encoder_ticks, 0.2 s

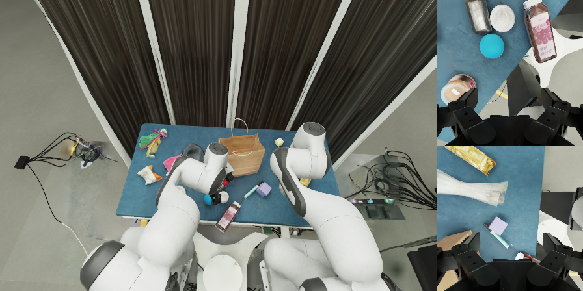R joints 0 -39 1 -154 0 113 44, 325 -247 294, -4 -1 -100, -100 -3 4, 85. L joints -4 -35 -30 -161 -16 116 -9, 246 100 203, -16 12 -98, -80 -59 6, 85. Camera -133 36 1229, 53 3 -85, 7 -100 1
2049,1599,2059,293,2046,3329,2552,85,2006,1644,1711,219,1864,3369,1945,85

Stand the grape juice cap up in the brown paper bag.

2049,1599,2059,293,2046,3329,2552,85,2017,1746,1638,258,1837,3399,1815,85
